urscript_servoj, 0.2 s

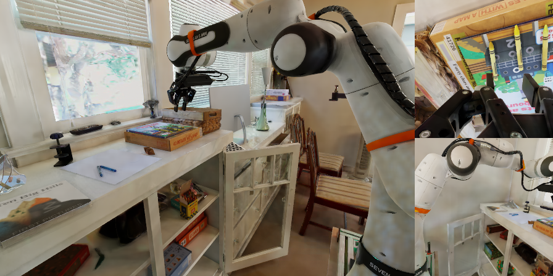R joints 3 27 -19 -72 7 118 -1, 764 -160 161, 33 -10 -94, 26 97 -1, 39. Camera 125 526 294, 56 -78 -29, -82 -57 -2
servoj([0.0478, 0.4696, -0.3334, -1.2501, 0.1308, 2.0632, -0.0148])
rq_move(141)

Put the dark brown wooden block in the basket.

servoj([0.1159, 0.4640, -0.3502, -1.2571, 0.0732, 1.9981, 0.0909])
rq_move(139)
